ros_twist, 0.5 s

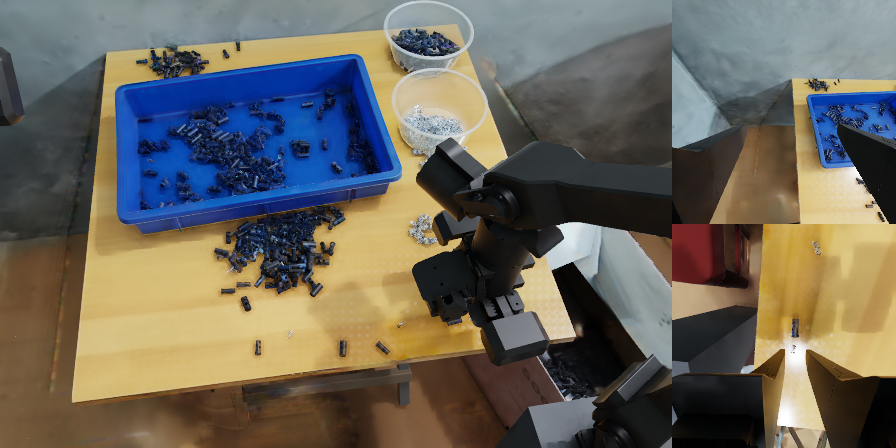R 186 -205 28, 0 0 -100, 99 12 0, 19. L 351 309 296, 79 -1 -62, -1 -100 0, 85. Camera -118 15 696, 56 -9 -83, -15 -99 1

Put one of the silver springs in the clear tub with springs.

right_twist: {linear: {x: 0.001, y: 0.002, z: -0.024}, angular: {x: 0.00, y: 0.00, z: -0.07}}
right_gripper: {position: 0.000}
left_twist: {linear: {x: 0.000, y: 0.000, z: 0.000}, angular: {x: 0.00, y: 0.00, z: 0.00}}
left_gripper: {position: 0.085}
